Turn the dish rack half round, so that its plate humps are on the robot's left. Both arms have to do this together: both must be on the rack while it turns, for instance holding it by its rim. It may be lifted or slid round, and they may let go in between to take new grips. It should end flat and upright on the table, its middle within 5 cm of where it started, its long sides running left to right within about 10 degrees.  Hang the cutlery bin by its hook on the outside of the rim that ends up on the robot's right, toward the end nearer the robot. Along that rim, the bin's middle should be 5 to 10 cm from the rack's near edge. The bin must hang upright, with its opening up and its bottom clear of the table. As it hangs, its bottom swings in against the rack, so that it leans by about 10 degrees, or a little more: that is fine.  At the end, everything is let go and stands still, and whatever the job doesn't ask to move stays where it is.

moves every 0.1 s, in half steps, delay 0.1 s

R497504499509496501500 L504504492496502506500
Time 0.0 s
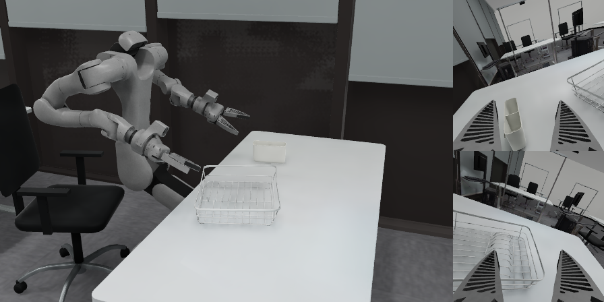C520 R471657632587536466477468408119e328622711 L518654759589533470459531414119e399596854

R494506496518494502500 L505506485489502512500
R491510486539488503488 L515510469477504525489
R488514483557484505488e582638407 L522516454466508535489e500552487
R491508482565486503485e598644364 L528512448463508539485e524562489
R497508484565486503492 L532514453463506539491
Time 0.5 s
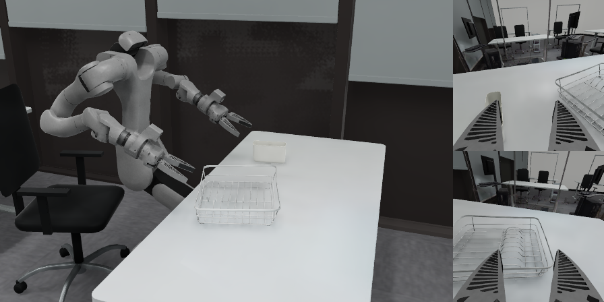C520 R467662631587548489488499401104e337638700 L520659751579545458452504413105e401601853

R498510484565492503486 L533512448465506540486
R498510484565496505491 L535514449466506542491
R495512485566504506486 L538512451468506541486
R488516483565508511491 L538514451467506544491
R479526484572518517486e434442396 L534516452469506543486
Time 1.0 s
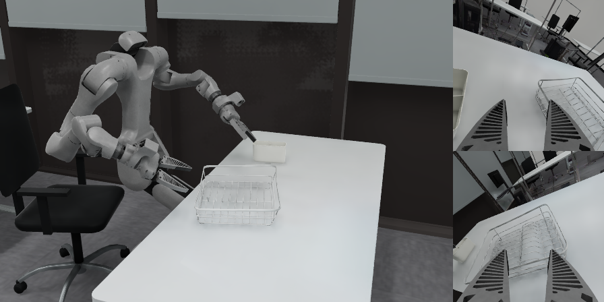C520 R466665629586548520492550414080e351652668 L525665737555555438456456422081e420609852

R472532482583528524492e430434410 L535514454472504542491
R471530485588540526488e415424439 L533514456474504541487
R471530485591550529492e394408463 L537508459475504538493
R474540486599560533488e387404487 L538510459477504538489
R471554485602566536493e394408508 L540510456478504535493
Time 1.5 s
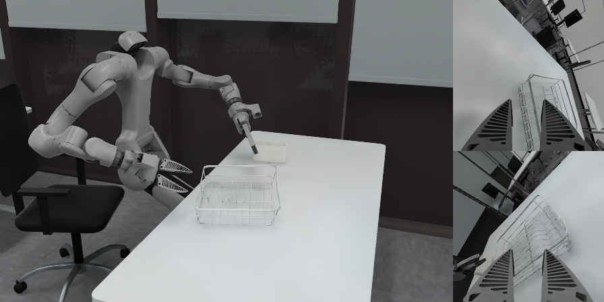C520 R465667630586544527479578441058e340643658 L528672724529554421478423439059e445606848

R478574486596566538491e417430523 L547508452481504530490
R489588493587560535494e444454533 L550506444481502526494e577560443
R497580499554538526500e476484523 L549492447485500512500e547562454
R508550499519514510500 L528496454491500503500
R513516500 L512500479
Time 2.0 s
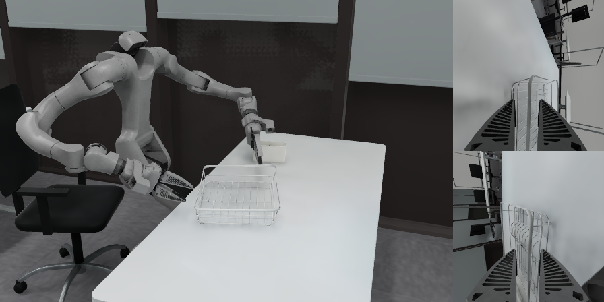C520 R465679630586547520452588502046e328634661 L535679712514548413497413451047e464611838

R508506497 L504500494
hold
hold
hold
hold
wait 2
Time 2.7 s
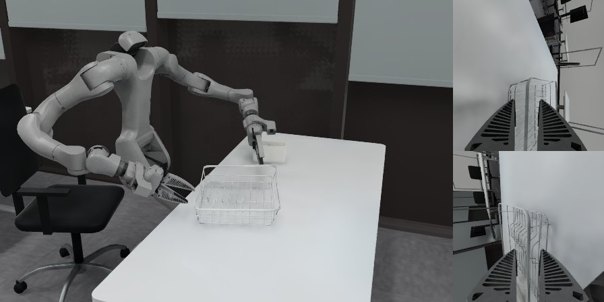C520 R467680630586547520452587503046e329636661 L536679710514547413497412452047e465614836

hold
R510506503 L501504491
R521512505 L503508484
R541520509500500500488 L506514464500500500488
R556528510498500501488 L512520449500500500488
R549520506497500499490 L512512456498500501490
R534508501 L512504468
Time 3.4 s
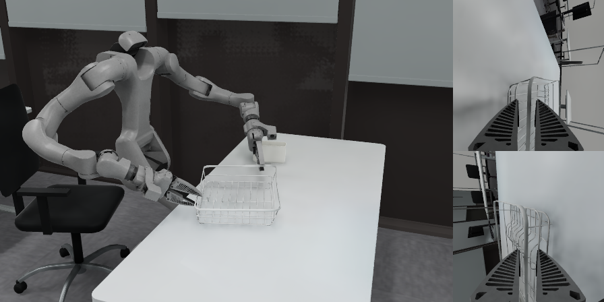C520 R475685632586547520451587503032e333639660 L536683703513548413497413451034e467618832

R515504499500500500468 L509502484499498498467
R506500498500500500471 L506500494499498498470
R497508497501500502490 L502498499500500500489
R495510498501502502492 L501496497498500501492
R495510498499502503492 L501496497498500501492
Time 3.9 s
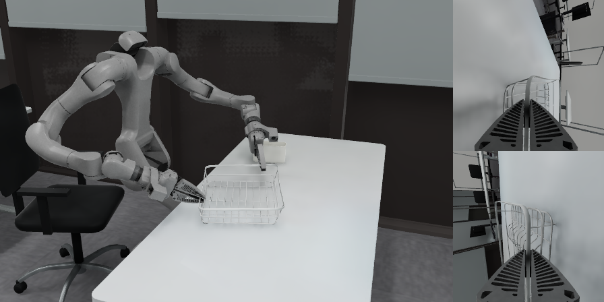C520 R479685633587546520453588503008e336641660 L537684700513548413497413451009e469620830

R495510498499500503492 L501496497498498501492
R493510498 L501496497
R494510500 L502496499
R494510500 L500494500
R494510500 L500494500
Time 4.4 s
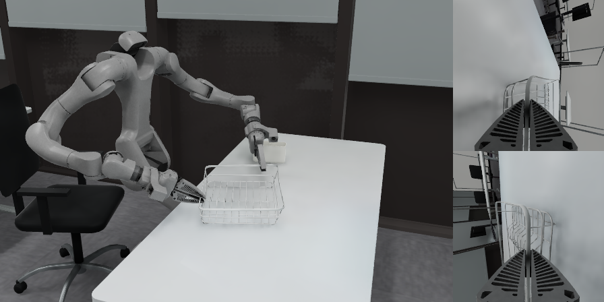C520 R479685632587546520453588503008e336641659 L537684700514548413497413451009e468620830

R494510500 L502496499
R494510500 L502496499
R494510500 L502496499
R494510500
R499496492499498503492 L491484503499498503492
R504484486496496501492 L480472509499496503492
R522478467491488499492 L452476521498490507491
R539478454487482498492 L428488532500484513491
R551484446484482497491 L408510533502484516491
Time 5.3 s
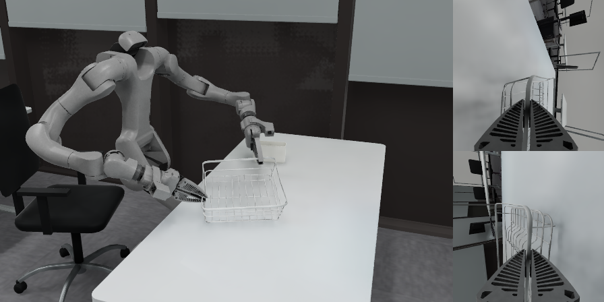C520 R482683629585547523453588498009e340641653 L532676702517546413502411454010e462617836

R556490448484482497491 L402526530502484518490
R559496456485482495491 L399532521502484518491
R563494456485480495490 L396528513500484519491e411504531
R565492462485480495490 L393526504498484520491e407520524
R568490465483482493491 L395522497498482518491
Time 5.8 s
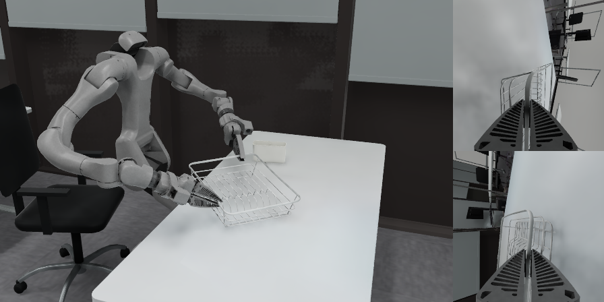C520 R495682620582547532457588480010e358641634 L513676707525547415520412457010e443612846

R572488475485482493491 L400516489497482516491
R574486480487480492491 L405510483495484517491
R576482486487480492491 L406506474494484519491
R577480490484480491491e590474460 L410504468493482517491
R578480498483480489491e585472466 L418500461493480517491
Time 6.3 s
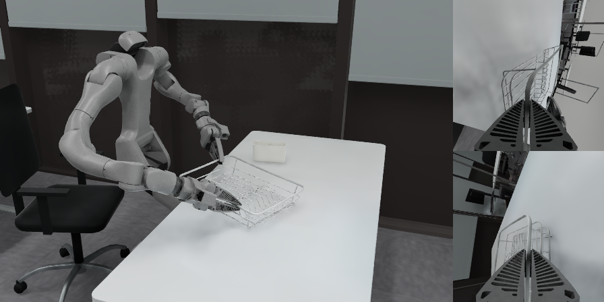C520 R514684616578548541467586461009e382638622 L488679703533548419541415466010e423620847

R574478499485480488492 L425496456491480518491
R570486505488482489492 L442500455493482515492
R567496508488484489492 L451510456492482513492
R549504506491488493492 L472514470494486508492e448542461
R532510501494494496492 L486516479496492506492
